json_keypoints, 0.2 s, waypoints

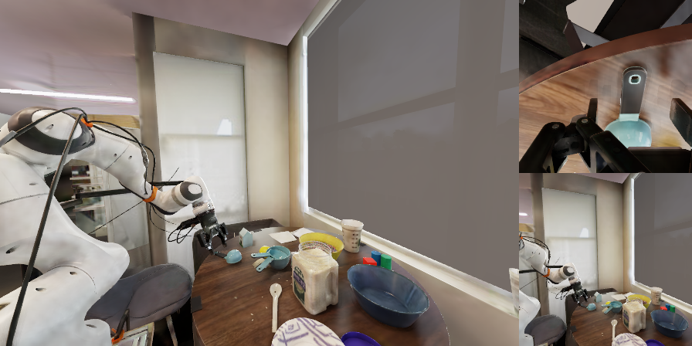R 355 246 24, 23 -40 -89, 86 51 -1, 71. Camera 215 -456 400, 44 90 -6, 90 -44 -2
{"arm": {"points": [327.0, 293.8, 130.8, 315.6, 222.8, 24.6, 393.8, 269.0, 24.1]}}

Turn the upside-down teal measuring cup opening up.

{"arm": {"points": [315.6, 309.1, 119.8, 318.5, 216.9, 30.6, 396.4, 263.8, 31.0]}}
